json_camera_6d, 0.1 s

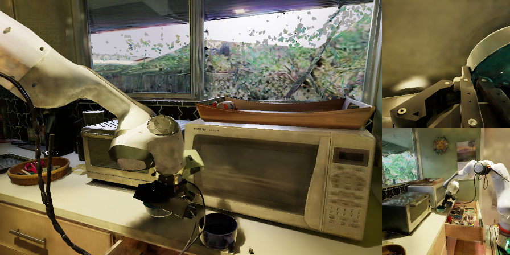R -48 245 769, 4 74 68, -91 -25 33, 4. Camera 438, -1 -98 -19
{"arm": {"position": [-0.048, 0.245, 0.769], "rotation": [-0.413, 0.628, -0.660, -0.910, -0.252, 0.329], "gripper": 0.004}}

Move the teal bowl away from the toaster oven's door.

{"arm": {"position": [-0.040, 0.255, 0.769], "rotation": [-0.405, 0.630, -0.663, -0.914, -0.267, 0.305], "gripper": 0.000}}
